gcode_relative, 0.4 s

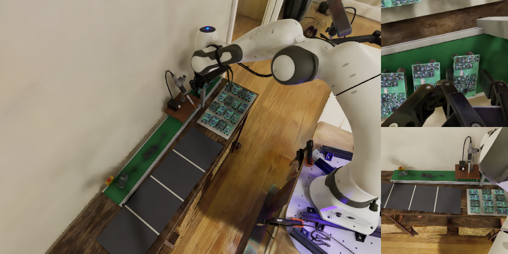R 689 -258 68, 1 13 -99, 23 96 13, 40. Camera 311 430 993, 27 -43 -86, -85 -53 0

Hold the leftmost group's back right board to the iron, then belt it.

G91 G1 X-4.7 Y1.6 Z12.6
